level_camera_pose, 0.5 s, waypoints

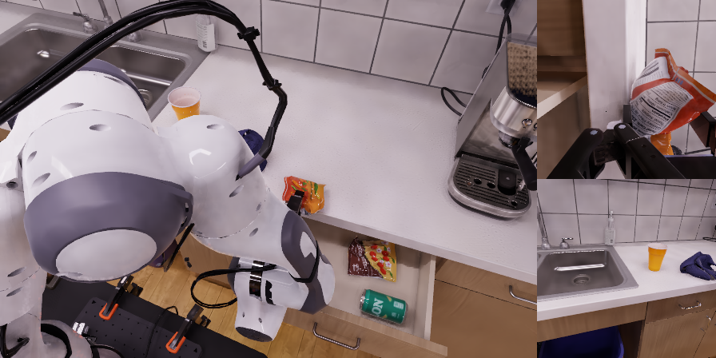R 73 724 520, 29 14 95, 4 -99 13, 57. Camera 942, 0 77 64, 100 0 0
R518681380529514595504401513057

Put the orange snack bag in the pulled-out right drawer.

R518678380529514595504401513051
